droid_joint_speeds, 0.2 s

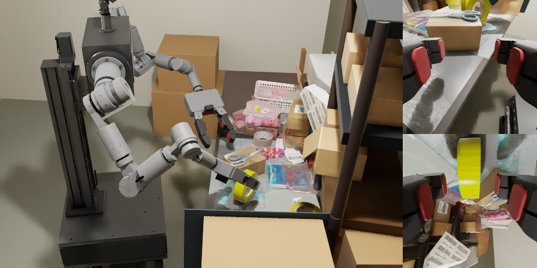R joints 118 -63 98 101 56 -96 -35, 577 -432 123, 52 47 -72, -69 72 -3, 106. L joints -105 -81 141 -95 -51 40 36, 542 -99 85, 22 -88 -43, -97 -24 -1, 106. Torso joints 553. Base. Camera 220 -1805 1311, 11 82 -56, 99 -14 0

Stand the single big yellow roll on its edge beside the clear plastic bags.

[0.20, 0.28, 0.13, 0.16, 0.33, -0.36, 0.24, 0.00, 0.00, 0.00, 0.00, 0.00, 0.00, 0.00, 0.00, 0.00, 0.000, 0.000, 0.000, 0.00]
